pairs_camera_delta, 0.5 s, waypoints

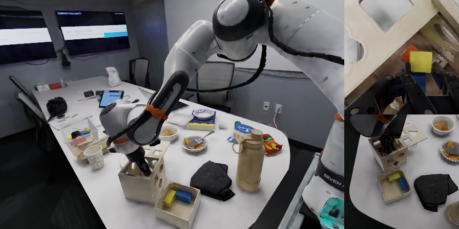R -103 257 722, 32 80 50, 49 31 -81, 36. Camera 603, -10 -90 -42

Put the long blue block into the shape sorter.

position x=-1 y=-14 z=-7 rotation rx=+0.5 ry=+0.9 rz=+0.4 grip=+9
